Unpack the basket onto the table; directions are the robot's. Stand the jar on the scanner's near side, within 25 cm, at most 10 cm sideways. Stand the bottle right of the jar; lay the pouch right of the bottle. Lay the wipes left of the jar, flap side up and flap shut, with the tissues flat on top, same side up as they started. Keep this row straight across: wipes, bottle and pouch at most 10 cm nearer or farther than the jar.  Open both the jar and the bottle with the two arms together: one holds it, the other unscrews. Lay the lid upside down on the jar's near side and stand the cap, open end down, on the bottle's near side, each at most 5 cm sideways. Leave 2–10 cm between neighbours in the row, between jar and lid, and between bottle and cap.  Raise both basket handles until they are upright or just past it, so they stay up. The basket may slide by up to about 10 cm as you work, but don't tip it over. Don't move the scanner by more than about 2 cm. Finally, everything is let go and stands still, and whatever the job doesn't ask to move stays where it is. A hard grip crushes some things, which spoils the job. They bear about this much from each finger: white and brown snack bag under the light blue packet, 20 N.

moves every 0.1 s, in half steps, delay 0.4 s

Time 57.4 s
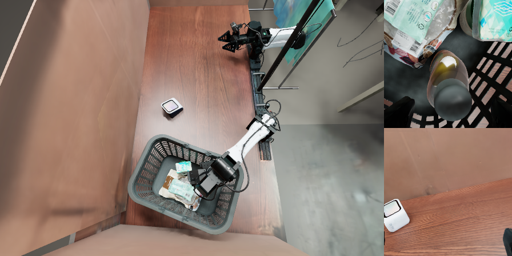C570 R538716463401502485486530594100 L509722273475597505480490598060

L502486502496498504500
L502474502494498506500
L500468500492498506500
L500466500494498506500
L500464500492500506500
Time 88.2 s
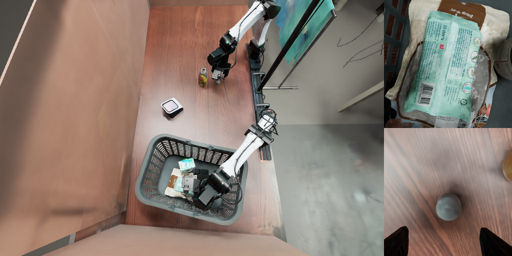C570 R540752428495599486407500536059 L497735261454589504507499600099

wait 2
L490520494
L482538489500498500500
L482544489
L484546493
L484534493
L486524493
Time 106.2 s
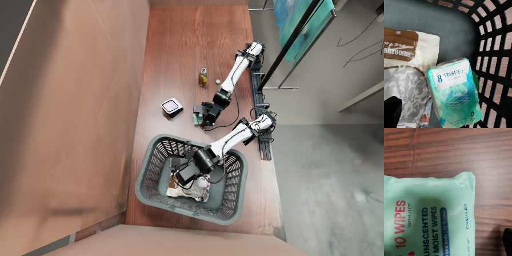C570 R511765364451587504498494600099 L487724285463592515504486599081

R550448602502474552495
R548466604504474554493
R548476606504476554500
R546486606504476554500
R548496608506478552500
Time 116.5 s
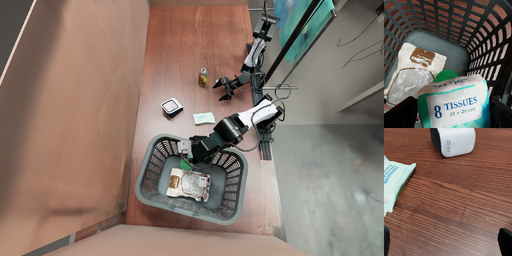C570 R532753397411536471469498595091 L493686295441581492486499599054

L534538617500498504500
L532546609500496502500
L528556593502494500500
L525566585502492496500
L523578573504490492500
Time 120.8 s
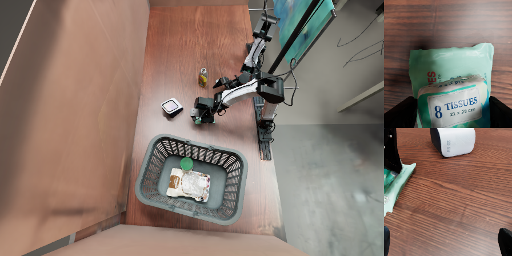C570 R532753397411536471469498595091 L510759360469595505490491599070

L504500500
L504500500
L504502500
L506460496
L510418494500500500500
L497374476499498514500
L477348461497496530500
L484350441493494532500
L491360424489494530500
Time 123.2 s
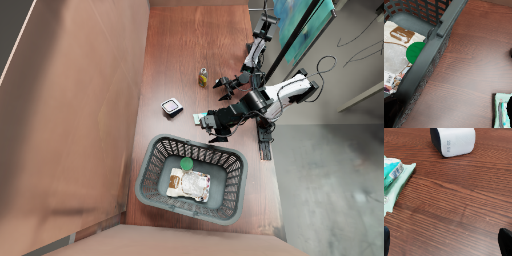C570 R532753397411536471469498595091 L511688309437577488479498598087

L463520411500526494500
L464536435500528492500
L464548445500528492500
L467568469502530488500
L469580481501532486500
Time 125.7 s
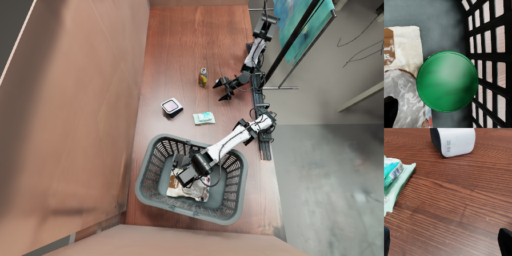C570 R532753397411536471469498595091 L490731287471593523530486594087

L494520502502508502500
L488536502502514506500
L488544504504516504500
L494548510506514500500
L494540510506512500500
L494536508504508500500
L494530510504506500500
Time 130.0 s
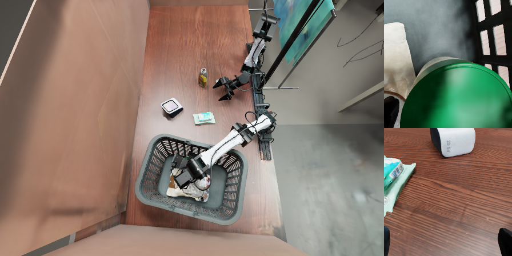C570 R532753397411536471469498595091 L489746288476593527539484591083

L498494496498500502490
L498494496498500502490
L498494496498500502495
L498494498498500502495
L498456498502498512495
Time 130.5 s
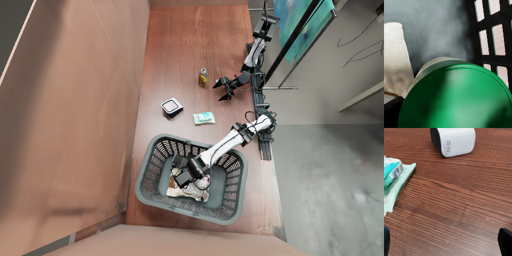C570 R532753397411536471469498595091 L489746288476593527539484591071

L498420498507496522505
L498380496507488530500
L502356494507480534500
L506348488505472532500
L506352488505468532500
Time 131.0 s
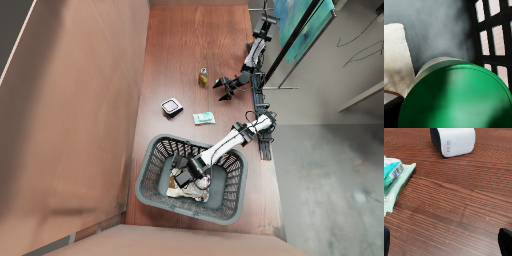C570 R532753397411536471469498595091 L488742288473593526540486591071

L506358492505466530500
L506356496505466530500
L508352508505464530500
L511348518503464530500
L515354537505464526500
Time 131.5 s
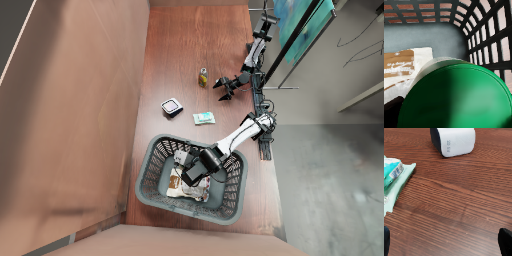C570 R532753397411536471469498595091 L489712286451585517527497596071

L518362549505464522500
L519390569505470518500
L523414583506474512500
L530454597508480504500
L530486601508484498500
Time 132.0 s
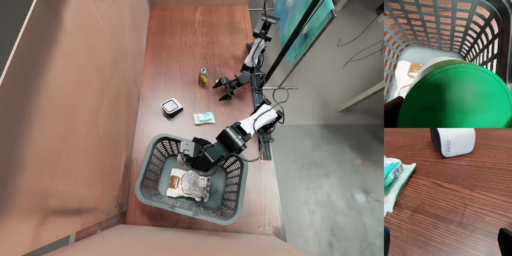C570 R532753397411536471469498595091 L493682290434575502505502600071

L530526609508492492500
L530548611506496488500
L530568611505500484500
L528576609503502484500
L522586603503504482500
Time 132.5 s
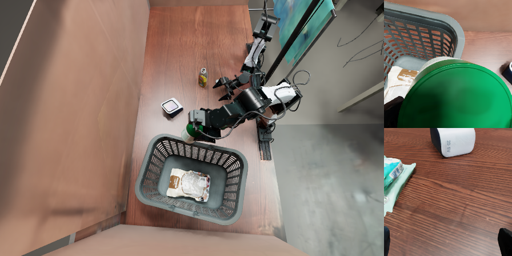C570 R532753397411536471469498595091 L500668314428570498498501600071

L520594599503504480500
L514604594503504478500
L511612590501504476500
L509622586501506474500
L507626584501508474500
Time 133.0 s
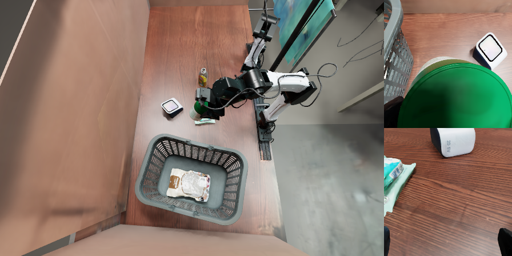C570 R532753397411536471469498595091 L507680341435575506507499600071

L507628582501508474500
L507630584501508474500
L507638586501510472500
L509648588501510468500
L511652588499510466500
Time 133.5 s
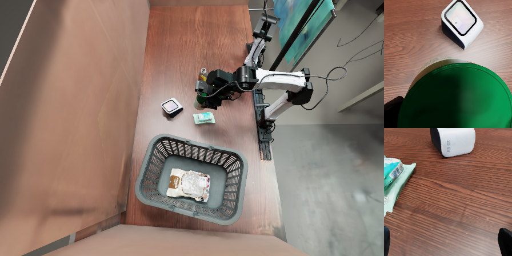C570 R532753397411536471469498595091 L510702362446583514518495598071

L513650588499510466500
L513640574499508470500
L512632562499506472500
L514616540499504478500
L513606526497502482500
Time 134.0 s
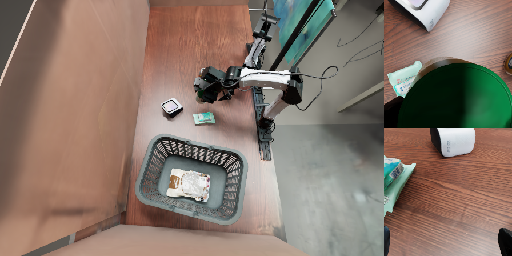C570 R532753397411536471469498595091 L512724382460589521528490596071

L514596509497500484500
L514592503497500486500
L516574499495500486500
L516558497495500486500
L512544500498500488500
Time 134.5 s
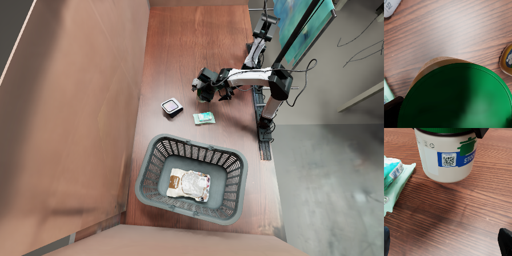C570 R532753397411536471469498595091 L512741391467591523530487594071

L512540500498500488500
L512540498498500488500
L512542498496500488500
L512534498498500490500
L506520500
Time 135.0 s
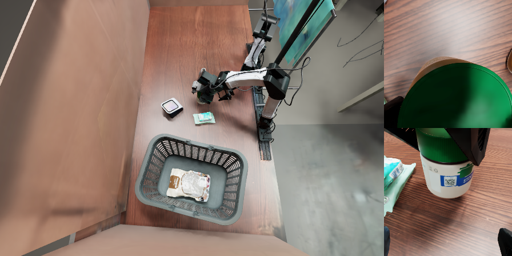C570 R532753397411536471469498595091 L513745391467592523530487595071

L502506502
hold
hold
hold
L500508500500500500490
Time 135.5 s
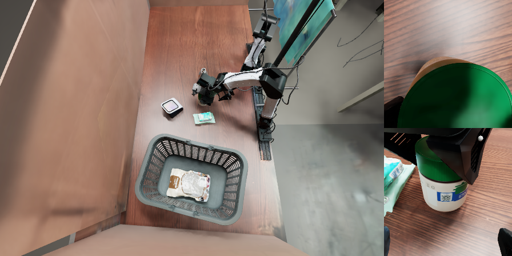C570 R532753397411536471469498595091 L514750391472594522529487595071

L500514500
L502514500
L504510498
L502502500498500500514
L500500500500502500512
L502500500500500500507
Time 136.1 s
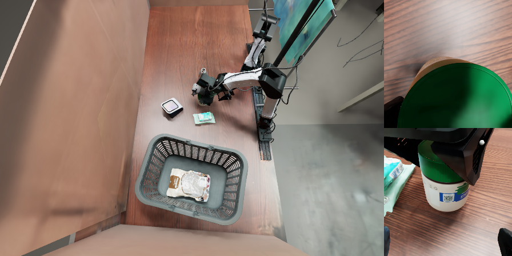C570 R532753397411536471469498595091 L514752391472593522529487595071

hold
hold
hold
hold
hold
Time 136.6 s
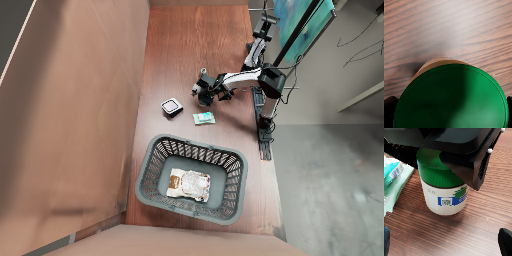C570 R532753397411536471469498595091 L514752391472594522529486595082

L500496498489500484500
L500494498483500471500
R478508491498500508500 L484486503479500467500
R453514484495500518500 L472480507479500471500
R439532480501500522500 L472478507479500471500
R431544483507500522500 L474482505477500469500
R435538478509498518500 L476484503477500469500
R441534478509496514500 L476488503477500469500
R447526478508494508500 L478492503485498483500
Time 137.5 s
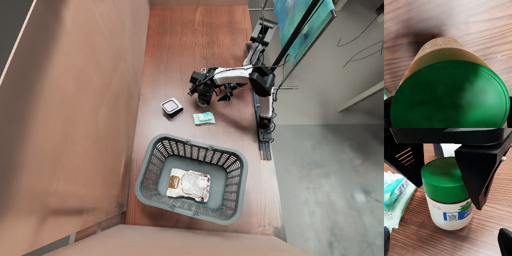C570 R526752395408525470470504595091 L517751391501600508527492596082

R451524480508494502500 L478498505494500496500
R467518483506494500500 L486496501
R484518489506494500500 L488494498
R494520492506494498500 L492498498
R496520494504496498500 L492498498
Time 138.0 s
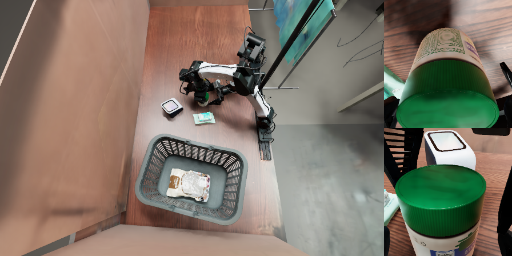C570 R514756392405516471471500596091 L515749391522597496526498597082

R496518496504498498492 L494500498496500502492
R494518496504498498492 L496500498498500502492
R496514498504498498484 L498500498498500500484
R496508500502498500484 L500500500500500500484
R498504500500500500484 L500500500500500500484
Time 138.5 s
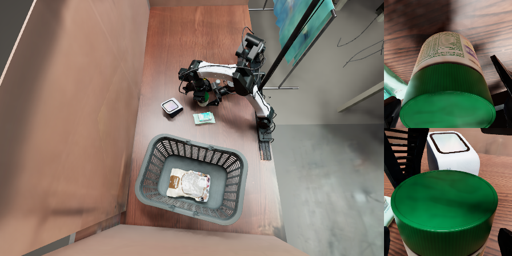C570 R513756391406516470470499595087 L513748391522598495526499597079

R500502498500500500484 L500500502500500500484
R502500496500498500484 L500500502500500500492
R502500496500500500492 L500500502500500500492
R502500496500500500492 L500500502500500500492
R502500496500500500492 L500500502500474500490
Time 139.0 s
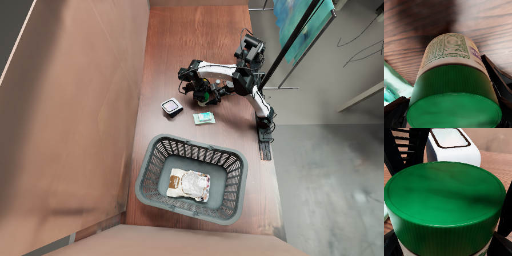C570 R512758391406517470469498595067 L513748391521598494526500597067

L500500502500448500490
L502500504500426500490
L506500504502410498490
L508500504502402498490
L508500504502400498490
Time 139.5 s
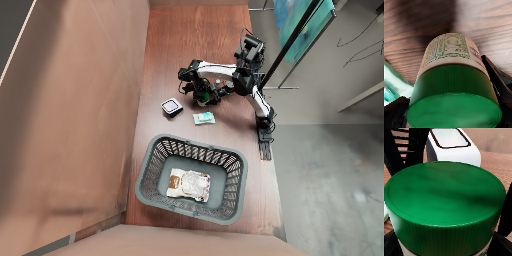C570 R512758391406517470469498595067 L513748391521598494522501598067

L506500504502400496490
L506500502502402496490
L506500504504404496490
L506500504504402496490
L506500504504404496490
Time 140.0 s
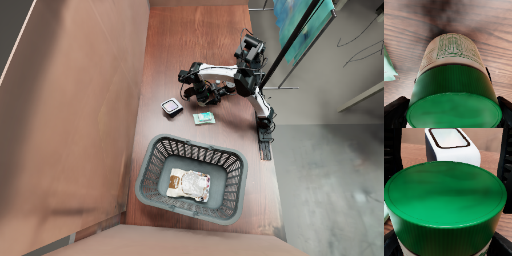C570 R512758391406517470470498595067 L513748391520598504470502595066

L506500504504404496490
L506502504504432496490
L508500502504456496490
L508490502504478496490
L508478502504488498490
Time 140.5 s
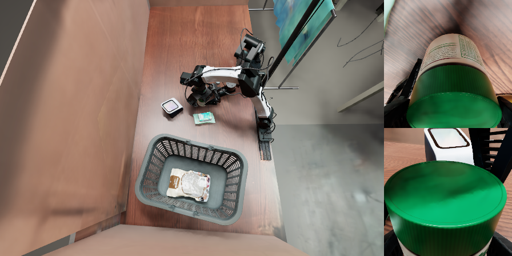C570 R512758391406517471470498595067 L513748392514598513423502564066

L506478502504492500490
L504478502506494500490
L504478502506496502490
L504478502506496502490
L504480502506496502490
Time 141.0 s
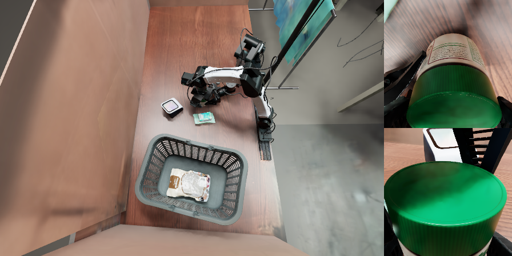C570 R512758391406517471471499596067 L512748392512598515414503550066

L504480502506496502490
L504482502
L504486502
L504494504
L504496504
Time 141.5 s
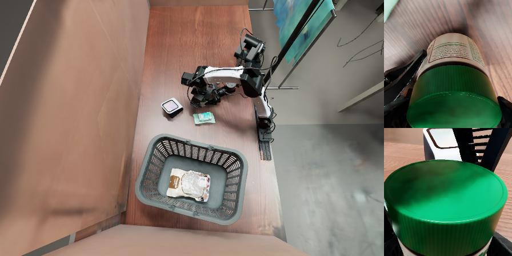C570 R512758391406517471470498595067 L512747392512598516413503549066

L504498504
L504500504
L504504504
L504504504
L504504502
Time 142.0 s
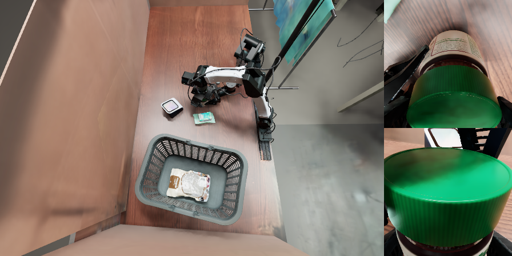C570 R512758391406517471470496595067 L512745392511598517412501548066

L502504502
L502502502
hold
hold
hold
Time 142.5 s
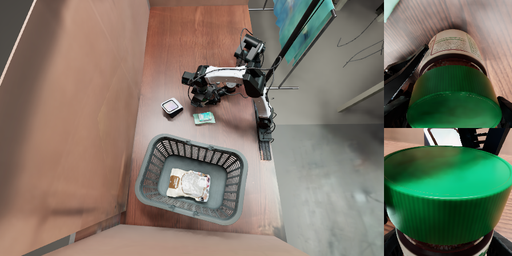C570 R512758391406517471470497595067 L512745392511598518412501548066

hold
L502478502
L502456500
R500500500500498500526 L502438498498508508490
R496500502500500500526 L500430498497518520490
R494500508500504500515 L492430490490532540490
R492500512500506500500 L493430476482542555490
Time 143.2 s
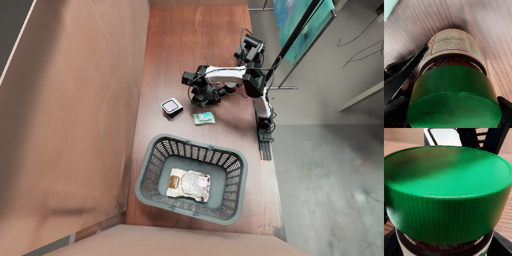C570 R512758391406517470470498595067 L513744392512598517412502548066

R525486523504506492500 L501440464476548561490
R559470532505504484500 L504442460472552561490
R574432539495500480500 L504446458468554561490
R569396533481498481500 L496450456466552565490
R557382538467492475500 L496452452466550565490
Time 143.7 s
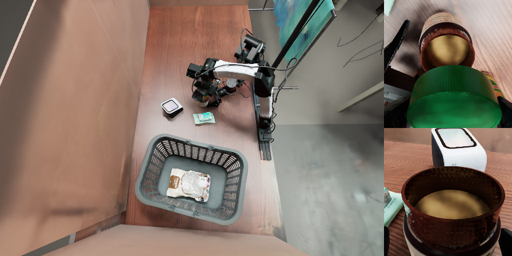C570 R514760390408521468466496594091 L516731393496598518424485563066

R553380536457484470500 L496448452464548565490
R547378530451480462500 L496446454468546565490
R539382529448478458500 L496446458472544565490
R531380521446476454500 L499448464480542563490
R527384513446476452500 L501448468486540561490
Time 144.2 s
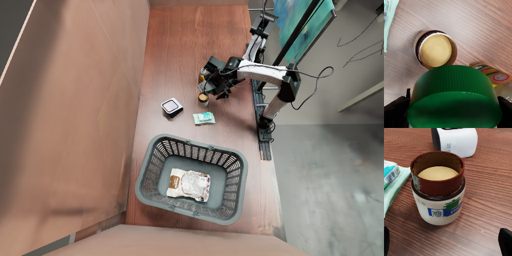C570 R530747400416540463461503592091 L521721390463591520461465585066

R514374497446476450500 L505448472496538558490
R503356484444476450500 L507450478504538556490
R495354482444478448500 L510450488514538552490
R493354484446480448500 L514452495522540547490
R491358484448480448500 L518452501530540545490
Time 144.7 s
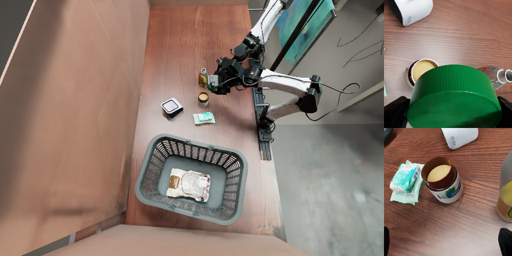C570 R536731412438557447462538585091 L523710388436568535505458591066

R491366486452480446500 L522452507534542545490
R491372482454480446500 L526452511538544543490
R489372478456482448500 L528454511539544539490
R488378456462484447500 L532456509541544534490
R488386440468486447500 L532462509543546528490
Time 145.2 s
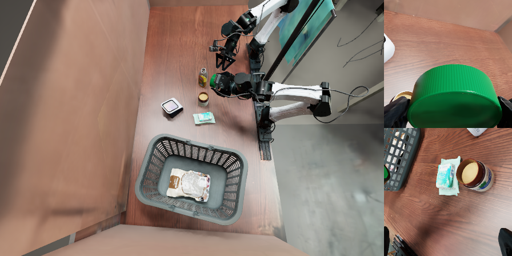C570 R534709413466561428483571568091 L526698387429531564544450574066

R489396416476488447500 L518492503528530503490
R492406400482488445500 L502520500515516479490
R499432424487492464500 L490510492509502482490
R500458460489496482500 L481500487506492492490
R502472490492500494500 L477500485504488494490
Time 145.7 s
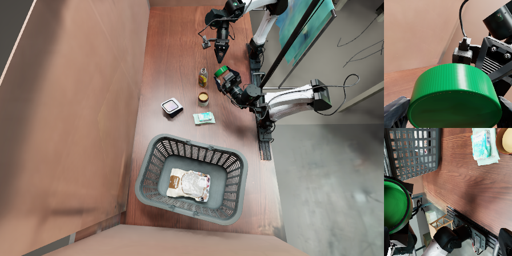C570 R530690406497556417514583555091 L532686390451489586581458541066

R500474492492500500500 L475498483504486498490
R500478494494498502500 L477498487504488498490
R500480494494498504500 L482498489502490498490
R500482494496498504500 L486498493502492500490
R500490496 L492496494
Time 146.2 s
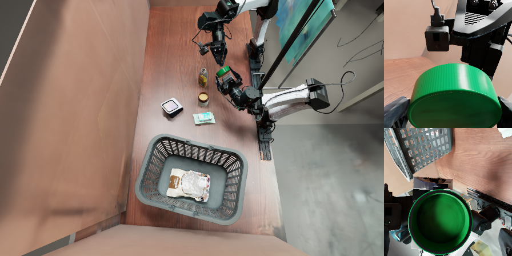C570 R530684397509552415527581552091 L533688390455490589580451535066

R498494498 L496498498
hold
hold
hold
hold
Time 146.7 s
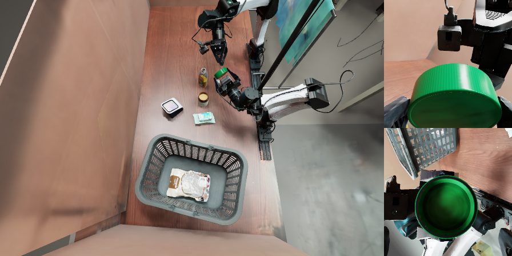C570 R530681397508550414525583550091 L531688389450489586577450538066

hold
R501508486
R501516474
R501522472
R501534480506504494500
R499540484508506492500
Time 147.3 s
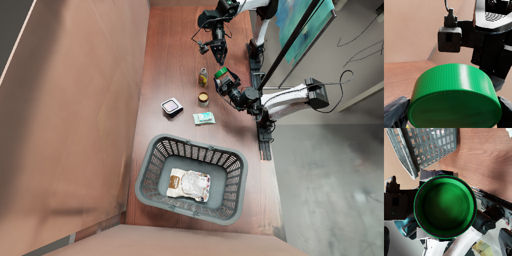C570 R530682396508549414525583550091 L531688389450489586578450539066

R500540488508506492500
R498536494508506492500
R498536496508506492500
R496536494508506494500
R498538490508506494500
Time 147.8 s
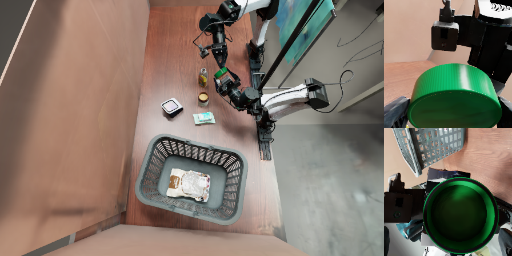C570 R531682390509547412521585548091 L531688389450489586578450539066

R498538490508506494500
R498536494508506494500
R498532500508504494500
R496530504508504494500
R496530504508504494500
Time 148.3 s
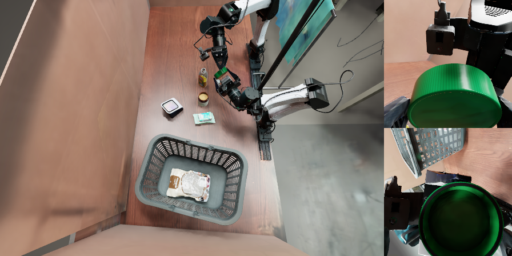C570 R531683387509547412522585548091 L531688389450489586578450539066

R496528506508504496495
R498526506508504496495
R498524506506504496492
R498516504504504496492
R498508502502502498492
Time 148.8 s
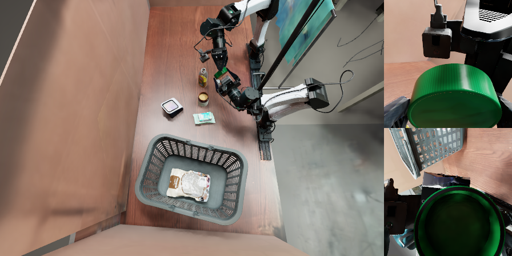C570 R531684387509548413522585548090 L531688389450489586578450539066

R498500502500502500492
R498498500500500502492
R500498500500500502492
R500496500498500502492
R498496502500500502492
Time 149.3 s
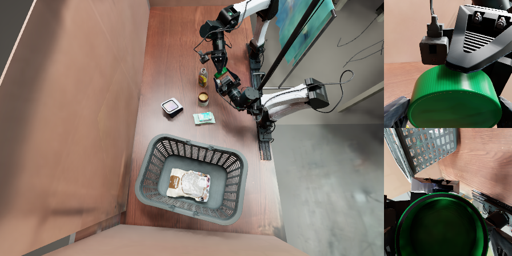C570 R531688387509550414525582551075 L531688389450489586578450539066

R500498502500500500492 L498496500
R500498502500500500495 L498496500
R500498502500500500495 L498496498
R500498502500500500506 L498496498
hold
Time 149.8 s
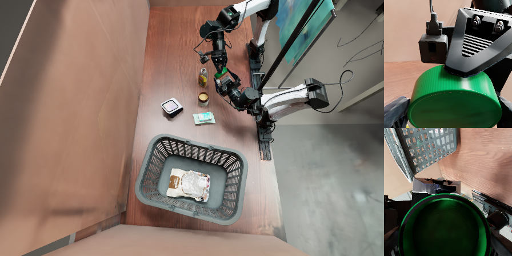C570 R531688387509550414525583551067 L531688389450489586578450538066

hold
hold
hold
hold
L498496500
hold
hold
hold
hold
R500496498
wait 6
L500498500500498500524
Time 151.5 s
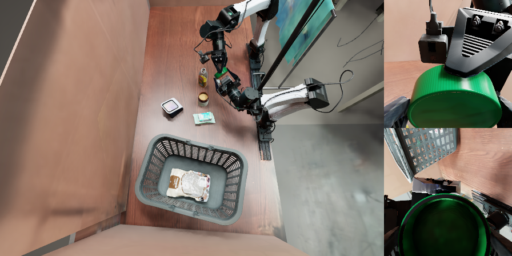C570 R531687387509550414525582551067 L531688389451489586578450538066

L500498500500498500524
L500502500500498500515
L502506500
L502506500
L504506500
L504506500
L504504500
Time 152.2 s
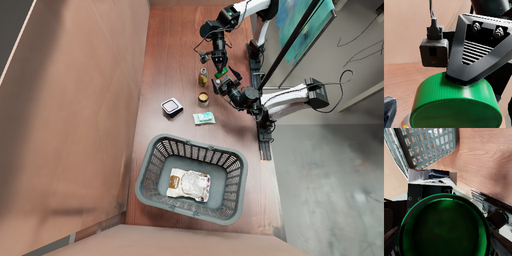C570 R531688387509550414526582551067 L530687389450489586578451539089

L517510467498498498500
L532514435496496496500
R500502512502498504500 L525516419488484492510
R499504524504498510500 L513516425481476485510
R507538522517490525500 L495502430472468493505
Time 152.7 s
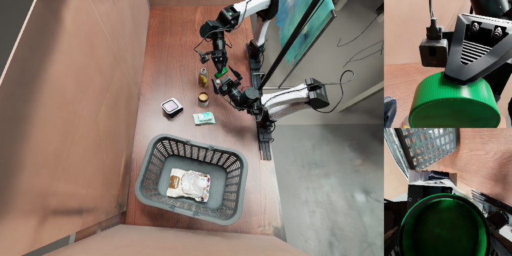C570 R531687387509550414525582551067 L530687387448488585577451540089

R509568518527484539500 L481472429462460509500
R515600513536480551500 L469464423454454514500
R523620513542478554500 L463470415452448510500
R525622513544476558500 L457474410452444508500
R523612517546476560500 L454476406452442504500
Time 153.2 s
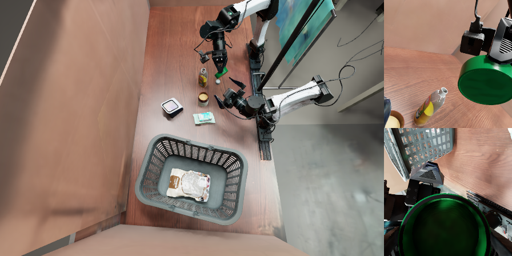C570 R531690389507555417516582555067 L532691370432507573557444559098

R521608519546478562500 L454480398454442498500
R519610523546478562500 L454482388458440494500
R517612527548480560500 L455488378462444489500
R515612529548480560500 L457492372467446485500
R513614530548480560500 L461492363471452483500
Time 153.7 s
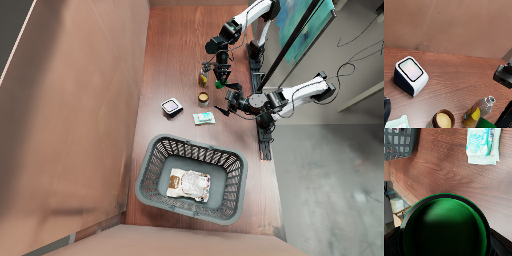C570 R535714387498575433479565573067 L526688355412524542531463588098

R513614532550482558500 L463494359475458481500
R511620534550484552500 L464492353479464479500
R509632536550486546500 L464494353485470477500
R508634540545490532500 L466494349487474474500
R510622544539494523500 L466496349489476474500
